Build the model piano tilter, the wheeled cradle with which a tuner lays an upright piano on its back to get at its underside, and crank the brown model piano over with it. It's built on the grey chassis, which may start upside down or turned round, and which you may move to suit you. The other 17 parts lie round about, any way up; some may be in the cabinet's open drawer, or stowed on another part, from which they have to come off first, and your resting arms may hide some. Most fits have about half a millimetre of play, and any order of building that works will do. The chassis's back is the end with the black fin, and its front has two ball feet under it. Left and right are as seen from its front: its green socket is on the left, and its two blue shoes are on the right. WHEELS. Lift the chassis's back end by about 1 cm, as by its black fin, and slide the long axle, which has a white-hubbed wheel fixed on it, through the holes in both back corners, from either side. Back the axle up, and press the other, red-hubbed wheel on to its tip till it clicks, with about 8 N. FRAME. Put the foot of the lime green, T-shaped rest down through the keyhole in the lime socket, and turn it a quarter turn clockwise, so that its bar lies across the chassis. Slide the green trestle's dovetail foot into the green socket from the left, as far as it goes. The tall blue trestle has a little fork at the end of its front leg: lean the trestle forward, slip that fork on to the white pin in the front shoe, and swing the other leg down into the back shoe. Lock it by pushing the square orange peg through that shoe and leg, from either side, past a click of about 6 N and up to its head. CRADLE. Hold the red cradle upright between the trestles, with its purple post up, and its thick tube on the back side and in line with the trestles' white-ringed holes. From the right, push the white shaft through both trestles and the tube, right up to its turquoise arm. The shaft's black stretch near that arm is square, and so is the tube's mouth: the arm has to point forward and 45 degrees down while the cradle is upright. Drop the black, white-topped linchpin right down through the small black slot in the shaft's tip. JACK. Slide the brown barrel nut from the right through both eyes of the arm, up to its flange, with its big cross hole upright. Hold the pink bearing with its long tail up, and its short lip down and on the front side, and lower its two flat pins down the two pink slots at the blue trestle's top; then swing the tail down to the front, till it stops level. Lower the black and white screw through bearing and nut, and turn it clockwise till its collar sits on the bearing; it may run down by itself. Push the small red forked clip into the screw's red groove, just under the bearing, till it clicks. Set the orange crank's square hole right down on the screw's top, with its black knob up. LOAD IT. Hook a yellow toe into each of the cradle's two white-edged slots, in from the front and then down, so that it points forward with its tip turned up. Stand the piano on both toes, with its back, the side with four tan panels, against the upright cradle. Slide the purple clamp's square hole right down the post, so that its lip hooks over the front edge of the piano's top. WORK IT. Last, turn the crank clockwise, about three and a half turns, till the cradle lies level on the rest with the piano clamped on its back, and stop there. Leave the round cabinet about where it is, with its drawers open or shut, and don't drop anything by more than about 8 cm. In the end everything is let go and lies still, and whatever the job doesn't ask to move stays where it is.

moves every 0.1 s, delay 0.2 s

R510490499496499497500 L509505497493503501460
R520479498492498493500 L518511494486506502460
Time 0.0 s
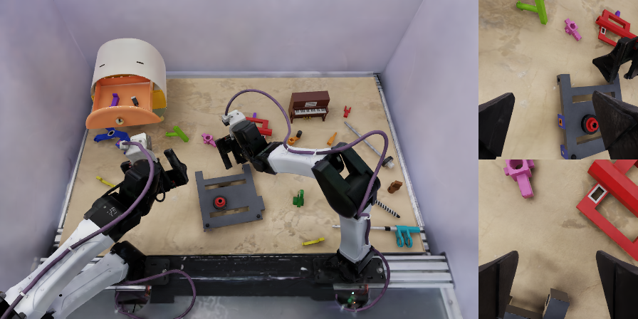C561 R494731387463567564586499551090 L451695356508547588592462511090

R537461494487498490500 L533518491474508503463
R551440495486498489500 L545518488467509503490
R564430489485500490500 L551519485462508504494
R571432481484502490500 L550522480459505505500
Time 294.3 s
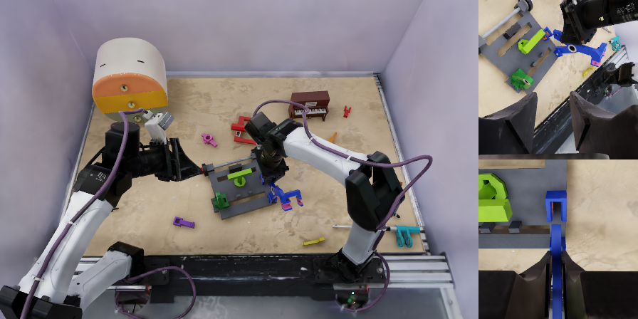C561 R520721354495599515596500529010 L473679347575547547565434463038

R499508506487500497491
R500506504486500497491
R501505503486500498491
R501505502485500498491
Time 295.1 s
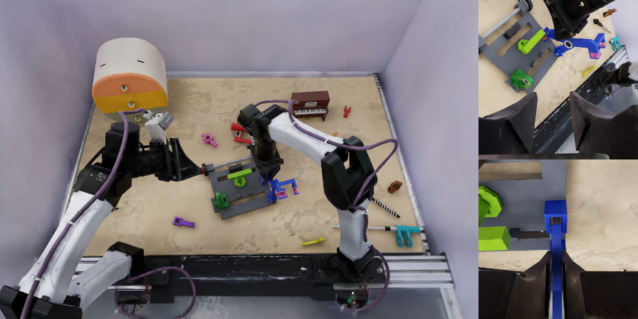C561 R519724357504600496596497528010 L473679347575547547565434463038

R501505502484500498491
R501505502485500498491
R501504501485500498491
R501504501485500498491
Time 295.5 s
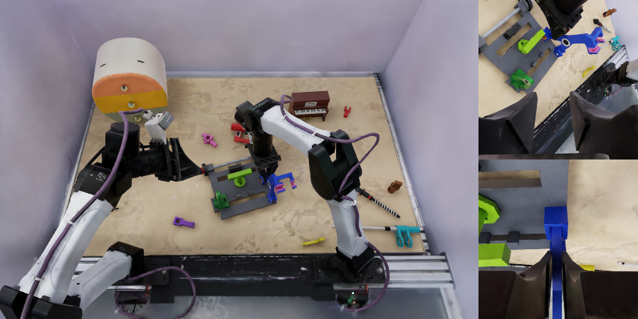C561 R519726358508598484596497529010 L473679347575547547565434463038

R501504501484500499491
R502504501484501499491
R502504501485501499491
R502504500485501499491
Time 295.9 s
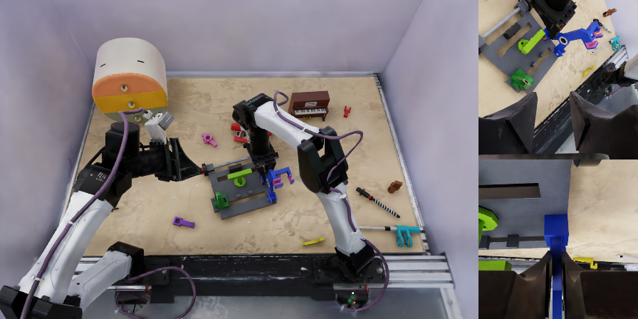C561 R518728359512595472596496529010 L473679347575547547565434463038

R502505499487501500491
R502504498490501501491
R503502498493501502491
R502502498494501502491
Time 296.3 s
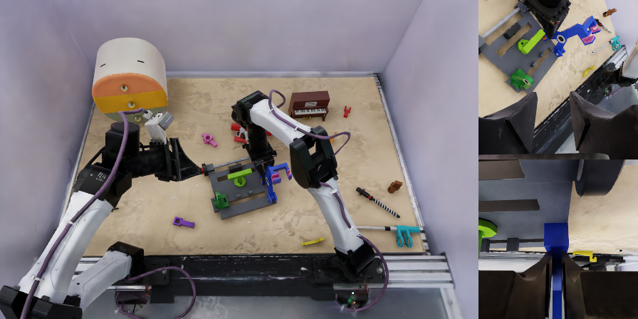C561 R518729360515592463595497530010 L473679347575547547565434463038

R502503499494501502491
R502502499494501502491
R502503499494501502491
R502503499495501502491
R501502499496501501491
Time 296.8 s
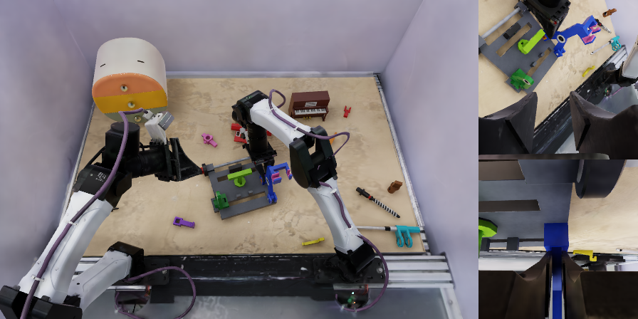C561 R518729360514591461596498529010 L473679347575547547565434463038

R501502499
R501502499
R501501498498501500514
R501501498498501500509
R501501498498501500508
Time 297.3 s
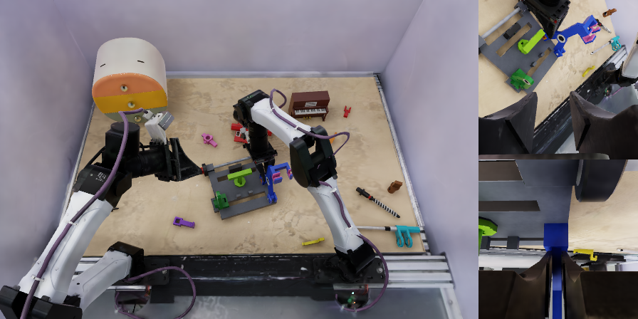C561 R518729360513591460596500529010 L473679347575547547565434463038

R503501498
R503501498
R502501498
R502501498
R502501498
R502500498
R502500498
R501495499502500500500
R500489500507500502500
R499478504511500503500
R498469508516500504500
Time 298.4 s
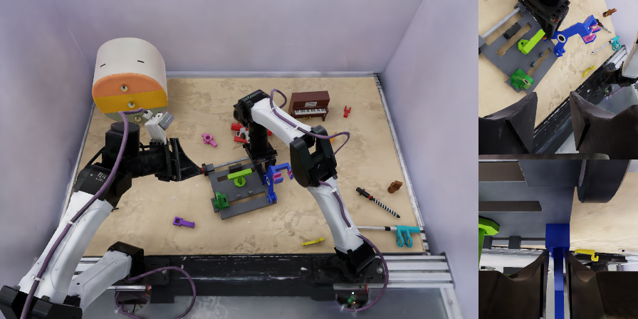C561 R518729360511591459596501528019 L473679347575547547565434463038

R498461516520501505500
R499454519523503506500
R513453525524511505518
R528458531524519505518
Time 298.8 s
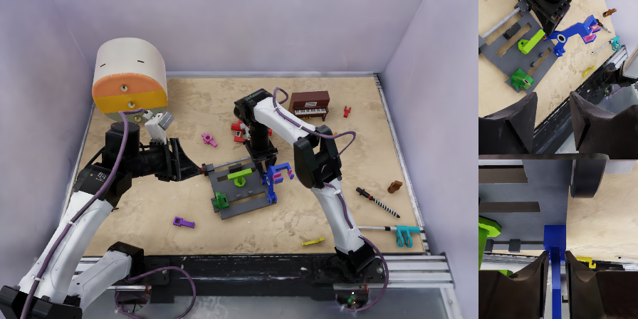C561 R518728363509595470596500529019 L473679347575547547565434463038

R549469538522530503514
R562478544520537502500
R566485545517540501500
R565490543515539500500
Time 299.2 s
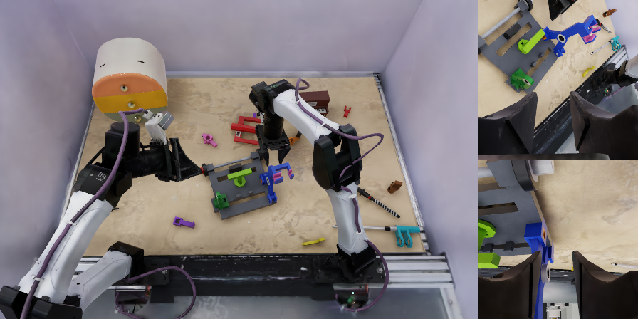C561 R530722375502599490600499506036 L473679347575547547565434463038

R563494539511537500500
R561495536508535501500
R562498534505532501500
R563504534501531502500
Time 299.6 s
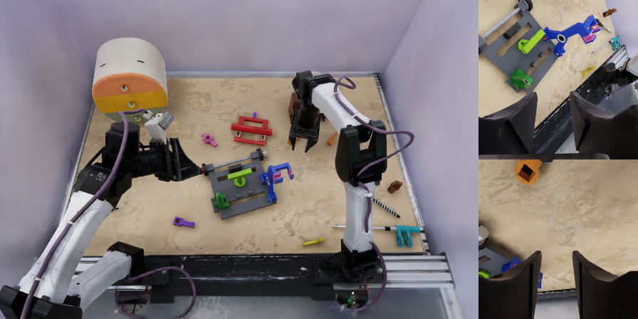C561 R549724388501600498596499472036 L473679347575547547565434463038

R556508531498527502500
R549510525496523503500
R533504514495517503500
R521497507496512504500
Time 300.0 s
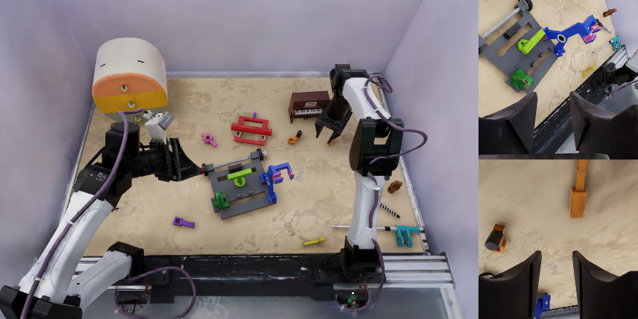C561 R572729402500600501582500443036 L473679347575547547565434463038

R505489500497507504500
R496486495497504504500
R491485493498502503500
R490485494498502503500
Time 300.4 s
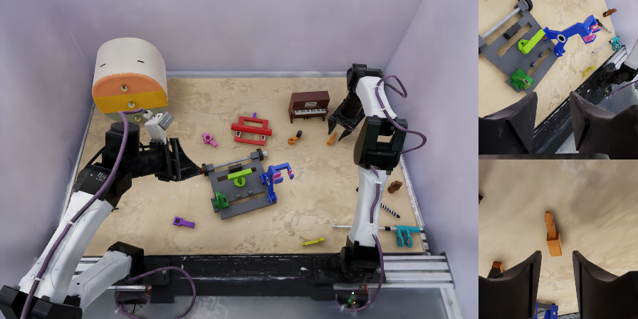C561 R582733407500600498574499433036 L473679347575547547565434463038

R491487494499501503500
R491487495499501503500
R492488496
R493489497
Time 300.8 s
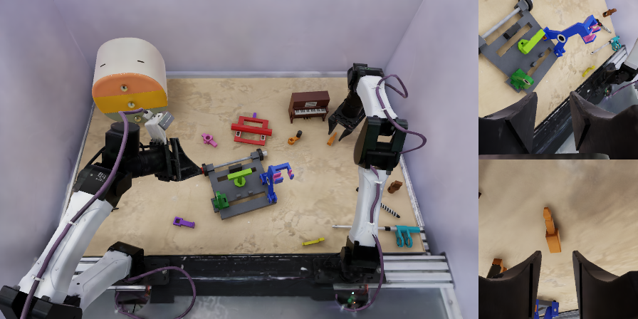C561 R581733407499600497574499433036 L473679347575547547565434463038

R496490500
R498492501
R499492501
R499493502
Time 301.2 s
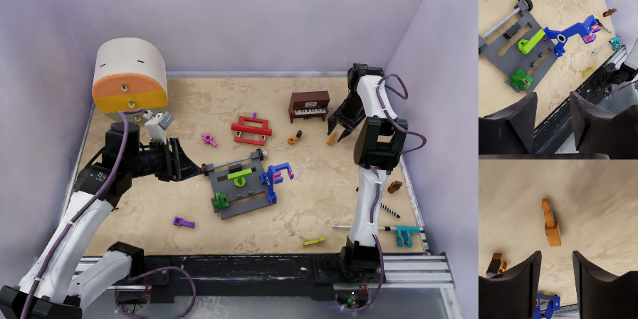C561 R580732405496600494573499432036 L473679347575547547565434463038

R500494502
R500494502
R500494502
R500496502
hold
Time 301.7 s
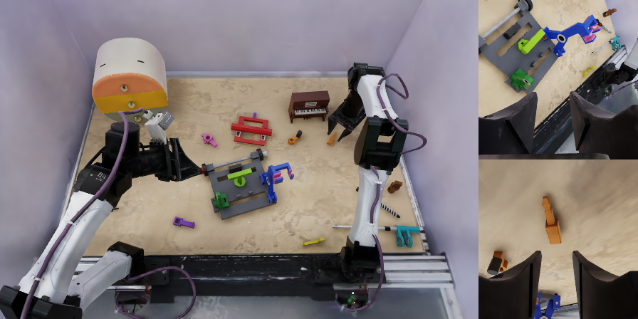C561 R580730405496600495573499431036 L473679347575547547565434463038

R500502501
R500503500
R500502500
R500502500
R500502500
R500502500
R500502500
R500502500
R500502499
R500502499
R498509499497497500500
